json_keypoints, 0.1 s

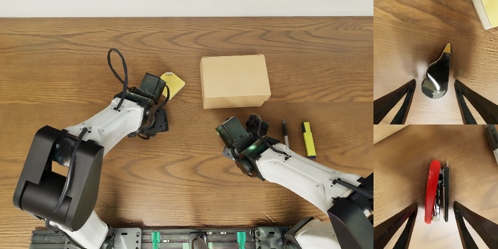R 255 -143 24, 34 -16 -93, -42 -91 0, 62. L 329 146 22, 17 3 -99, 17 -98 0, 71. Camera 66 34 789, 33 -1 -94, -1 -100 0
{"right": {"points": [214.3, -124.1, 135.0, 271.9, -106.0, 23.6, 238.0, -180.3, 23.9]}, "left": {"points": [308.5, 142.9, 140.6, 336.4, 101.5, 22.4, 320.8, 190.7, 22.2]}}

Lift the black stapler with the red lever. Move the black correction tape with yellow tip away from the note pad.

{"right": {"points": [208.9, -127.9, 129.1, 264.1, -110.6, 16.6, 231.3, -184.0, 17.9]}, "left": {"points": [301.5, 143.6, 132.0, 327.1, 102.9, 13.3, 312.4, 191.2, 13.6]}}
